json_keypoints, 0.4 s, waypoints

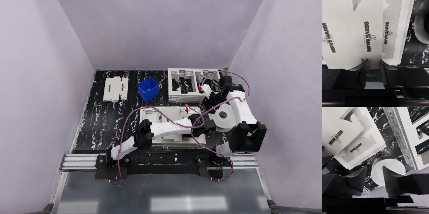R 286 -275 168, 24 40 -89, 85 -53 -1, 55. L 148 -144 108, 51 2 -86, 2 -100 -1, 38. Camera -191 35 956, 52 -2 -85, 0 -100 2
{"right": {"points": [257.1, -323.2, 274.1, 254.2, -255.5, 168.2, 317.5, -295.1, 167.5]}, "left": {"points": [87.1, -146.7, 211.0, 148.7, -172.9, 107.2, 147.3, -115.0, 108.0]}}

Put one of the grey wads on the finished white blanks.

{"right": {"points": [256.9, -322.9, 274.3, 254.5, -255.6, 168.4, 317.3, -294.3, 168.0]}, "left": {"points": [92.6, -141.0, 230.7, 161.9, -148.1, 132.4, 161.2, -128.1, 132.6]}}
